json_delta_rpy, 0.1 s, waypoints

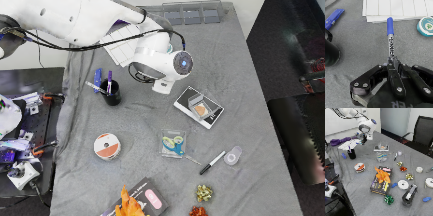R 611 164 93, -26 50 -82, 88 48 1, 11. Camera 609 -408 894, 3 45 -89, 100 -7 0

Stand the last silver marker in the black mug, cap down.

{"arm": {"position": {"x": -5.2, "y": -2.7, "z": 5.5}, "rotation": {"roll": -1.0, "pitch": 0.3, "yaw": -0.2}, "grip": 0.00}}
